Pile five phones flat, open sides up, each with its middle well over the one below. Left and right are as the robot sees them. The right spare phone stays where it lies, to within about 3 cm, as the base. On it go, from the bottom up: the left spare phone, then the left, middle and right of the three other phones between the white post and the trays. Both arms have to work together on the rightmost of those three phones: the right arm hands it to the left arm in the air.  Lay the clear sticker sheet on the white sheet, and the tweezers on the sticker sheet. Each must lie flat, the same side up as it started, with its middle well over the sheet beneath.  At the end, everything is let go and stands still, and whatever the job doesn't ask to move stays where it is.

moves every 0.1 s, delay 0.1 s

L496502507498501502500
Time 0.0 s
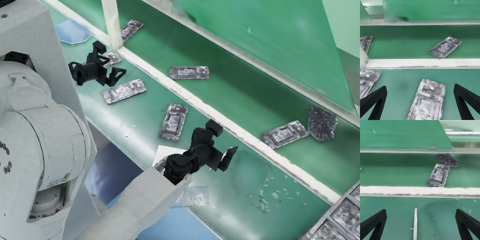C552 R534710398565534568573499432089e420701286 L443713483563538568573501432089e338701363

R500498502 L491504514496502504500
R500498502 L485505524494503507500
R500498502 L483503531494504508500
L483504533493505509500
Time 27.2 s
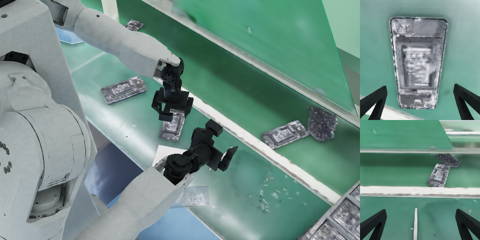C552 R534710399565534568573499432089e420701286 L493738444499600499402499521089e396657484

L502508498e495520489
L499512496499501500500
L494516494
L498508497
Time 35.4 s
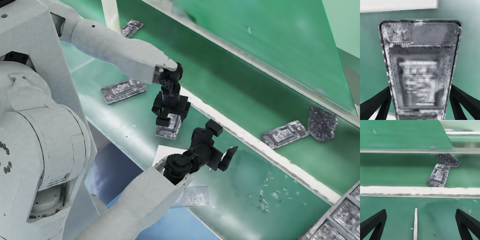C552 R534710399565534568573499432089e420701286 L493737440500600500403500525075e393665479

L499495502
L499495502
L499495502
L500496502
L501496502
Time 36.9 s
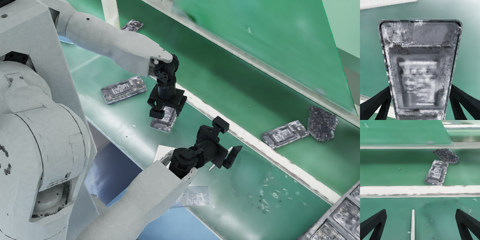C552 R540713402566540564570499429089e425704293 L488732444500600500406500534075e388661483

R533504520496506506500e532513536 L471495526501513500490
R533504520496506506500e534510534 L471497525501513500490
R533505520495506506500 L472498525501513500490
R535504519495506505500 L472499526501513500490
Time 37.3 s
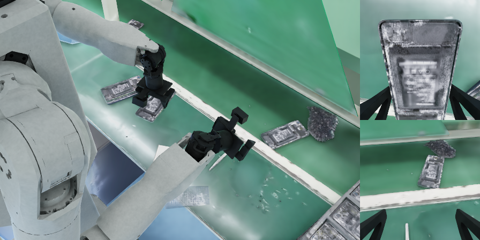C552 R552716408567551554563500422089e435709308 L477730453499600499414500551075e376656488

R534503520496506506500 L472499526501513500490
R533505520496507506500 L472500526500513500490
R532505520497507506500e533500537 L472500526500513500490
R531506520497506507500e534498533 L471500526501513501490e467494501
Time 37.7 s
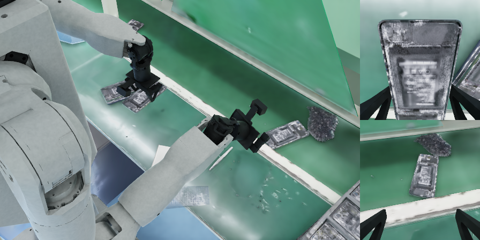C552 R565719415567560544555499417089e446711324 L467730462500600499425500566075e365650491

R533508518496505507500 L471500526501513501490e467494499
R534510517496506506500 L470504523500513500490
R532512517497507506500 L467508521500513501490
R524519519498505506500e530493522 L468509523500512501490
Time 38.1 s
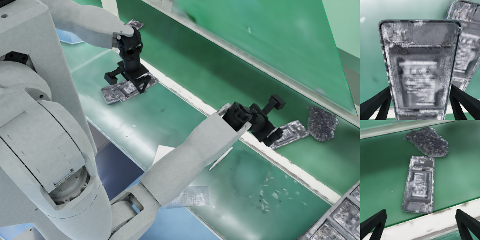C552 R577724420565568534547498412089e458709337 L457729472501600500439500579075e354647491

R521523518498503506500e529493516 L470510523500512501490
R519525508497503504500 L476516518500509501490
R516524502498503502500 L481520513501506501490
R510520502 L486521507500504501490
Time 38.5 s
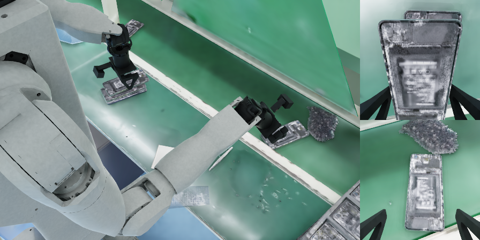C552 R583733428560574530544500410089e466707344 L448733480501600501451500587075e345644490

R505512501e512499494 L491514502499503501490e500497501
R504510499499501501500e513500489 L495508499e503496503
R505510497 L500502503
R505510497 L504499505
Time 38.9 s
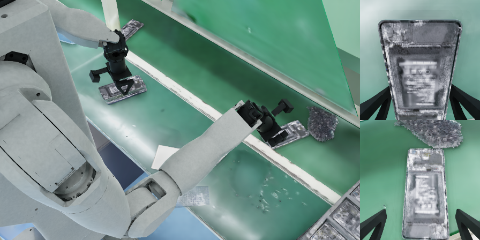C552 R585739428560575529542501409089e469706343 L444739479499600498455501589075e344644490

R502510498 L502501503
R501508499 L500503501
R501508500e509500490 L500504500
R501508499e510500488 L499504500
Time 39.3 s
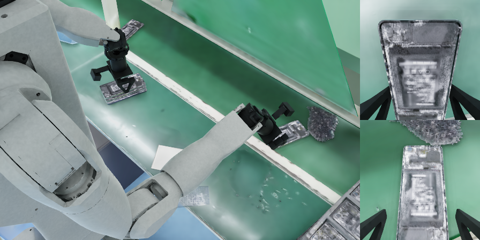C552 R585742428560575528542500409089e471706342 L444738480500600499454500589075e344643490

R504508496 L499504500
R506504494 L499504500
R503502497 L499504500
R502500499 L499503500
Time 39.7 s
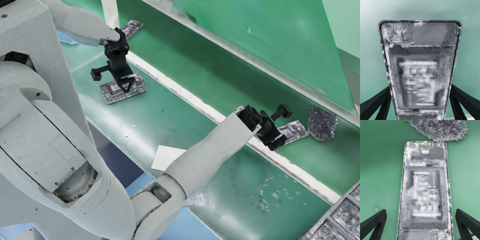C552 R585745428560575528542500409089e473706339 L445738481500600500454500589075e344643490

L499503499
L499502499
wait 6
R500502497 L500500500500500500516
R501505495 L501500500500500500516
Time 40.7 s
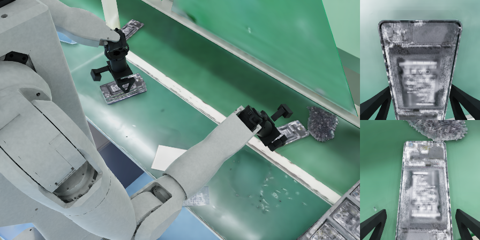C552 R586745428560575528542500409089e473706339 L444739481500600500454500589075e344644490

R501506495 L500500500500500500514
R500508497
R498509499 L500493501
R498509500e506500491 L500485500
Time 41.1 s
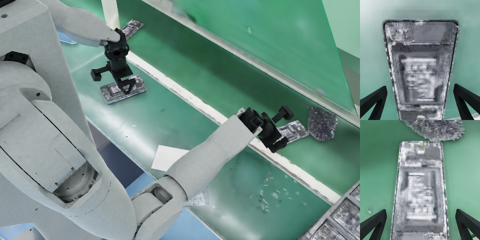C552 R587746427560575528542500409089e474706338 L445739480500600500455500589089e344643490

R499507499e508500490 L500474500
R500506498 L501467502
R501504497 L501476504
R499504498499501500465 L499481503
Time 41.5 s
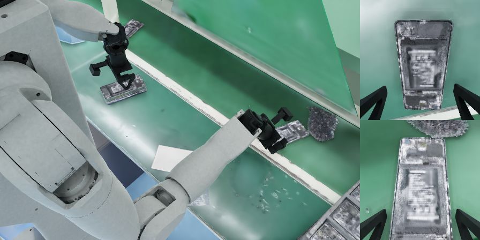C552 R586748427560575529542500409089e476706336 L445730480500600500454500589089e343640491

R498504499499501500465 L498482500
R498504498499500500478e507499492 L498482499
R499503498499500501480e509499490 L499484502
R500503497499499501480 L499489502
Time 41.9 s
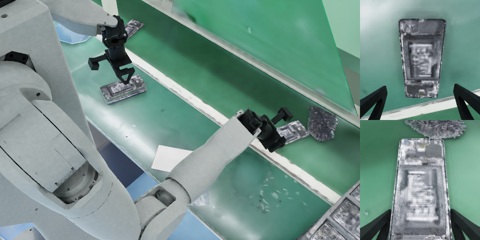C552 R587748427561574528541500409075e476706336 L445724480500600500454500589089e342638492

R499503498499500500480 L499491501
R499503498 L499491501
R499503498 L500490500
R498503499e507499492 L500490500
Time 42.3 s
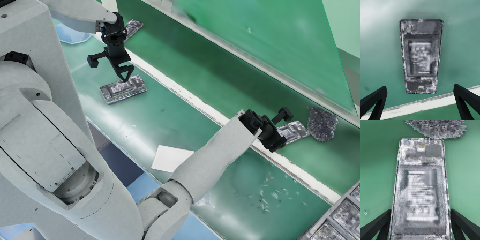C552 R587748427561574528542500409075e478706334 L445721480500600500454500589089e341636492

R498503499e508499491 L500490501
R500503499 L499493501
R500502499 L499496501
R499502499 L499498500
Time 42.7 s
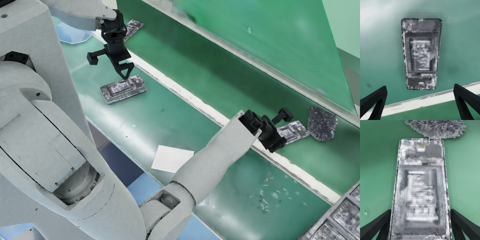C552 R587748427561574528542500409075e479705332 L445719481500600500454500589089e341635492

R499502499 L499498500
R499502499 L499498500
R499502500
R499502499
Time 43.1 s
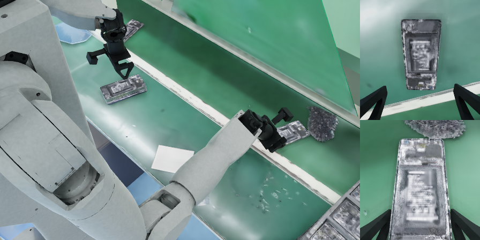C552 R587748427561574528541500409075e480705332 L445719480500600500454500589089e341635492

R499502499
hold
hold
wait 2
R500501499500500501514
